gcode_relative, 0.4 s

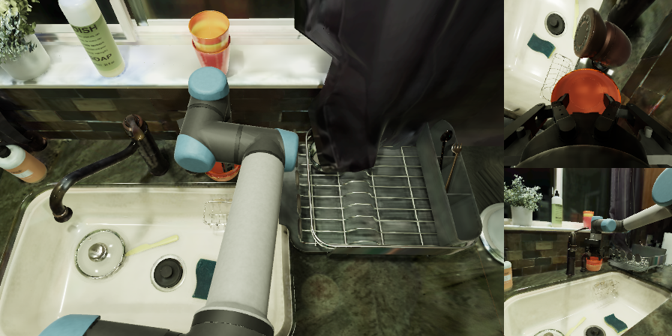R 778 15 60, 0 0 -100, 91 42 0, 71. Camera 358 -74 823, 45 1 -89, 1 -100 -1

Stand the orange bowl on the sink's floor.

G91 G1 X-52.7 Y-47.8 Z32.7 A-0.3 B0.0 C8.0 S84.6
